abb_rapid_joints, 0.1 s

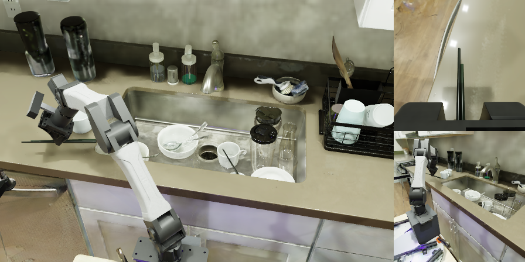R joints 51 134 116 -44 -29 -48, 300 451 59, -12 62 -78, 97 25 5, 11. Camera -551 -181 993, 72 14 -68, 19 -98 0
MoveAbsJ [50.7,134.1,116.0,-44.4,-28.8,-47.7], vmax, fine, tool0;
g_MoveTo 10.7;

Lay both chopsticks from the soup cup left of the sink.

MoveAbsJ [50.6,139.8,119.4,-44.7,-30.2,-48.5], vmax, fine, tool0;
g_MoveTo 0.0;
